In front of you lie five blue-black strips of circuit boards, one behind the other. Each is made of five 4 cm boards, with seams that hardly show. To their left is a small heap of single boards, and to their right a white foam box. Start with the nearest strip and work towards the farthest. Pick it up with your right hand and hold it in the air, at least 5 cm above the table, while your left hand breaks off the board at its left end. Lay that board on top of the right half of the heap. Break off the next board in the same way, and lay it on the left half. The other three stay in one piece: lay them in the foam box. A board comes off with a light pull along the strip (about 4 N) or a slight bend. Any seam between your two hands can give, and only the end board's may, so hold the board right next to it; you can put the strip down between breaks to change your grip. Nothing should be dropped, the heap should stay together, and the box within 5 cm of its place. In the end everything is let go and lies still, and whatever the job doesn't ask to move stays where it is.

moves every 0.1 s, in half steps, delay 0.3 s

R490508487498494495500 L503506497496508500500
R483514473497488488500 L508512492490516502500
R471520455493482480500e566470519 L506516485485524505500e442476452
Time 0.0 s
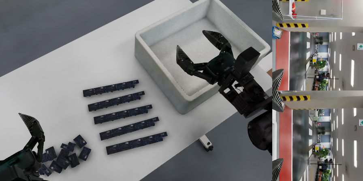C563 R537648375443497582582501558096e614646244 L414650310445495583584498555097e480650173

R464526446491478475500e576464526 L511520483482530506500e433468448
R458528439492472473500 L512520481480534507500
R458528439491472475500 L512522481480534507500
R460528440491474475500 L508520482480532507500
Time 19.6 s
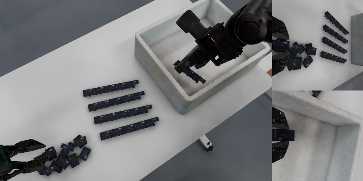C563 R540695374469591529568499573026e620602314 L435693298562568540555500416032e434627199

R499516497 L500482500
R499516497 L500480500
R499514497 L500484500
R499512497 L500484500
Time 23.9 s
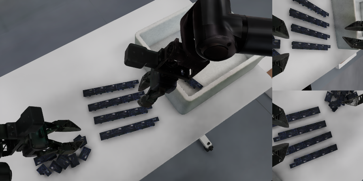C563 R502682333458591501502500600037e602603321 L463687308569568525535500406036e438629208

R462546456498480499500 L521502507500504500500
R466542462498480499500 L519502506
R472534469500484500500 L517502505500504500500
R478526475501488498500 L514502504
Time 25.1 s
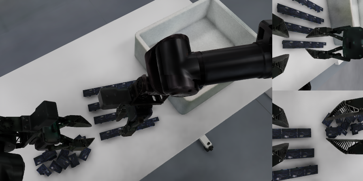C563 R487698318459591489475500597037e587609321 L470688310570568522530500404041e440630212

R492506494 L510500502
R496504498 L508500501
L506502500
L506502500
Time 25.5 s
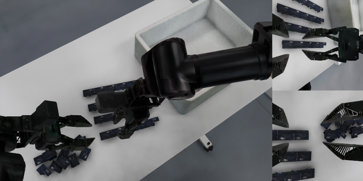C563 R486700316460591488472500596037e586609321 L470688310570568522530500404041e441630212

L506502500
L504502500
hold
hold
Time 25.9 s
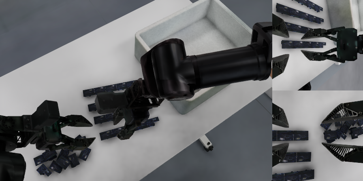C563 R486700316460591488472500596037e585610321 L471688310570568521529500404041e441630212

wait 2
R500516500
R500532500
R504540495
R504536495
R503520497500500500462
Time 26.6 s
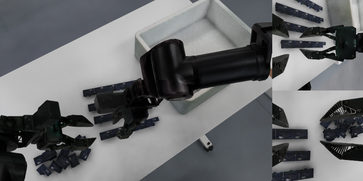C563 R485703317459591488472500596037e585610320 L471688310570568521529500404041e441630212

R503510497500500500462
R503502499500500500472
R503502499500500500475
R503482499500500500475
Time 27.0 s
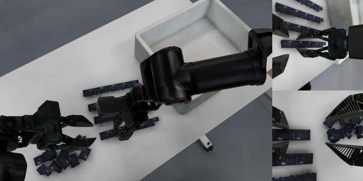C563 R485707316459591488472500596026e584612319 L471688310570568521529500404041e441630212

R503462499500500500475
R499434497
R499420497
R497426497
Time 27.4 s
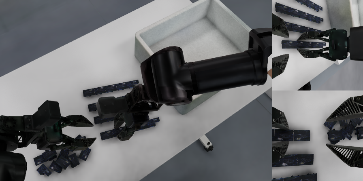C563 R486703315460591488472500596026e585610320 L471688310570568521529500404041e441630212

R496438498
R498466499
R499486502e503504499
Re502508496
